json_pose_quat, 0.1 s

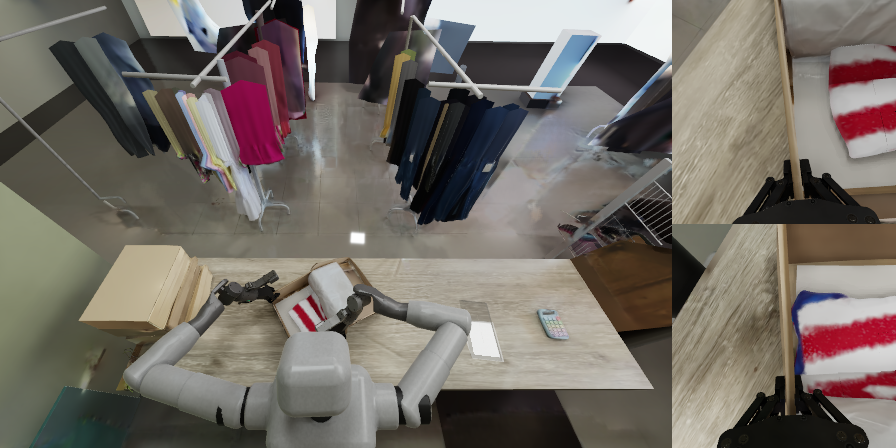R 251 -24 90, -25 40 -88, 84 54 0, 7. L 444 231 90, 34 -54 -77, -84 -54 0, 7. Camera -49 -28 1214, 63 -1 -78, 0 -100 1
{"right": {"position": [0.251, -0.024, 0.090], "rotation": [0.213, -0.463, -0.852, -0.118], "gripper": 0.007}, "left": {"position": [0.444, 0.231, 0.090], "rotation": [0.165, 0.825, -0.451, 0.299], "gripper": 0.007}}

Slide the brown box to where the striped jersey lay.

{"right": {"position": [0.253, -0.001, 0.090], "rotation": [0.217, -0.441, -0.864, -0.112], "gripper": 0.000}, "left": {"position": [0.432, 0.263, 0.088], "rotation": [0.158, 0.836, -0.430, 0.303], "gripper": 0.000}}
